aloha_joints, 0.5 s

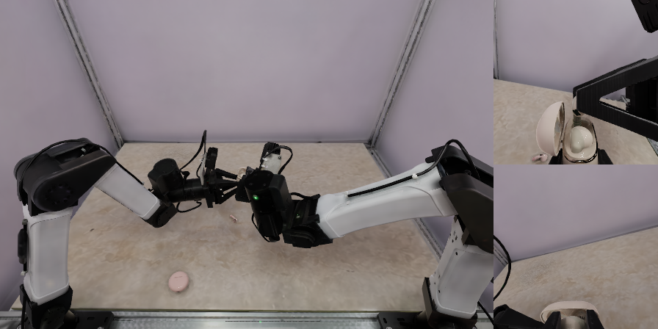R joints 71 102 60 28 59 33, 290 -21 229, 97 19 -13, 13 -93 -35, 18. L joints -38 116 46 78 46 -16, 291 14 189, 9 -99 10, -98 -7 18, 23. Camera -179 -11 642, 77 1 -64, 1 -100 -1
[-0.672, 2.024, 0.811, 1.359, 0.798, -0.286, 0.25, 1.232, 1.786, 1.046, 0.484, 1.024, 0.582, 0.20]

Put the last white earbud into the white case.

[-0.672, 2.024, 0.811, 1.359, 0.798, -0.286, 0.19, 1.222, 1.783, 1.035, 0.496, 1.016, 0.580, 0.16]
